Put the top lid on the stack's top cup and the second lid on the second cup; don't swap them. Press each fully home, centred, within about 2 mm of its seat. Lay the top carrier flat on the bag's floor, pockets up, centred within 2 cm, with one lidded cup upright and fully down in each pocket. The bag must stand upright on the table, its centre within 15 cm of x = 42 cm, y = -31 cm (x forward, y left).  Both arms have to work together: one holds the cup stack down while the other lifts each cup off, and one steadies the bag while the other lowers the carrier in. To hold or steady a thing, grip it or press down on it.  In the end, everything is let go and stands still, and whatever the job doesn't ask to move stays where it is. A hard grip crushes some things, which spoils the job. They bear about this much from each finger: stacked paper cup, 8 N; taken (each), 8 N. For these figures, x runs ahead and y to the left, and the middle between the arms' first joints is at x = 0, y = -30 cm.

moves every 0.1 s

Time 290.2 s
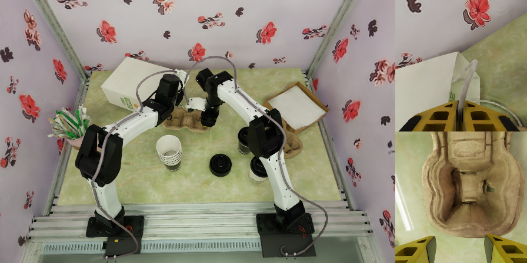C559 R504721398486599506513496599042 L475686417502549587585546473003

R480508491501501506500
R484508489500501505500
R485505491500500505500
R487504492500499504500
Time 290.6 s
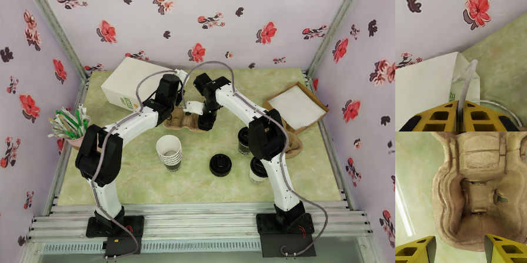C559 R501723395484598506514497599042 L475686417502549587585546473003

R490504491500499503500
R491504490
R492504489498499501500
R492504489
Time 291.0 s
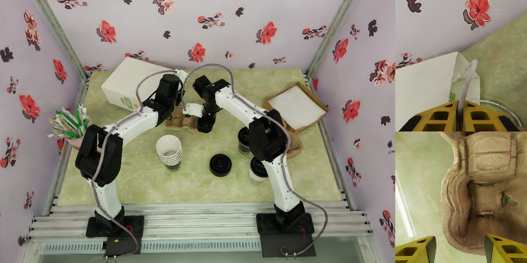C559 R500724393483598505514497599042 L475686417502549587585546473003

R493504490
R494504492
R494503494
R494501496
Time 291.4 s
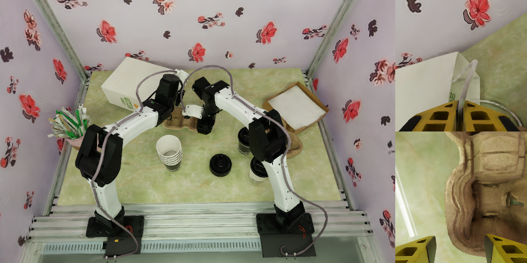C559 R500725392483598505514498599042 L475686417502549587585546473003

R494501496
R494501495
R494501495
R495501496
R497501497
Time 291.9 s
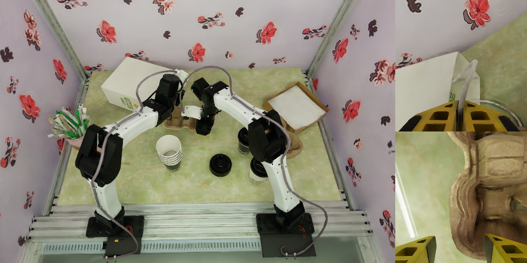C559 R499725391482598504513498599042 L475686417502549587585546473003

hold
hold
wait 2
R497502503501500501500
R494504506
